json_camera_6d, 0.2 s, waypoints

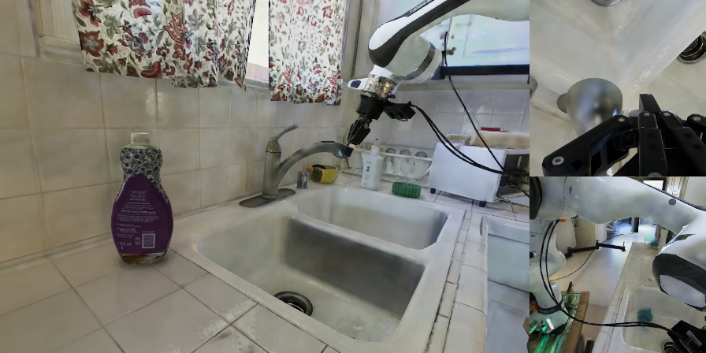R 249 -74 815, -39 89 23, -7 22 -97, 0. Camera 272, 6 -97 -22
{"arm": {"position": [0.249, -0.074, 0.815], "rotation": [0.918, 0.396, 0.023, -0.069, 0.216, -0.974], "gripper": 0.000}}

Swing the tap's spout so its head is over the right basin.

{"arm": {"position": [0.299, -0.145, 0.773], "rotation": [0.915, 0.403, 0.003, -0.087, 0.206, -0.975], "gripper": 0.052}}
